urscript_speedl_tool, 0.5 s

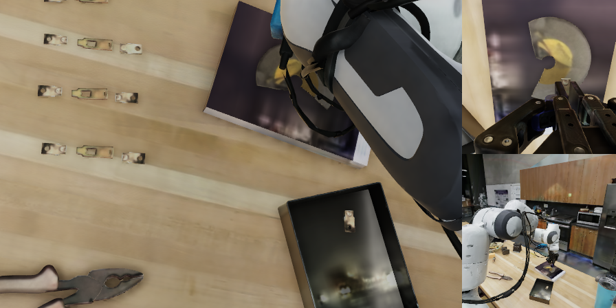R 291 637 317, 4 100 0, 26 -1 96, 11. Camera 695, 25 92 29, 96 -26 0

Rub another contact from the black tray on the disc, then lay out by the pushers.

speedl(in_tool([-0.001, 0.000, 0.019, -0.01, 0.00, 0.00]), a=5)
rq_move(255)
